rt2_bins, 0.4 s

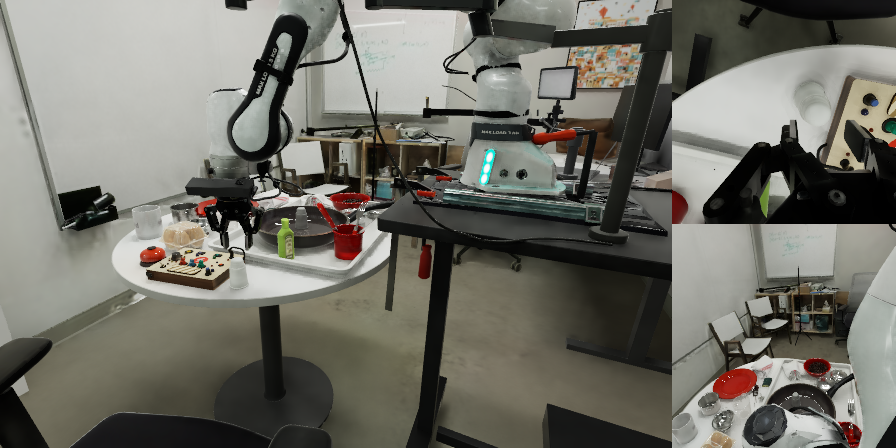R 523 311 105, 1 1 -100, 95 31 1, 50. Camera -16 935 430, 39 -86 -33, -91 -42 0

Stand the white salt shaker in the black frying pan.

0 128 128 128 128 128 128 115
